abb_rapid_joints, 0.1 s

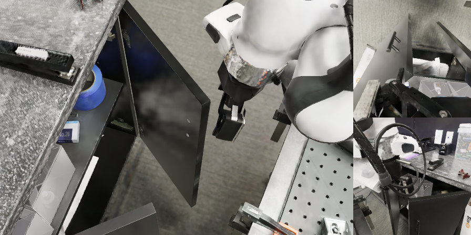R joints -27 13 25 -152 -10 174 -12, 461 13 2, 16 7 -98, -29 96 2, 83. Camera 368 375 725, 20 -39 -90, -90 -45 0
MoveAbsJ [-27.3,12.8,24.7,-152.1,-9.7,173.6,-11.8], vmax, fine, tool0;
g_MoveTo 83.3;

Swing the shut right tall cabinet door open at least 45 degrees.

MoveAbsJ [-27.5,7.7,25.8,-155.2,-8.0,172.8,-9.4], vmax, fine, tool0;
g_MoveTo 83.4;
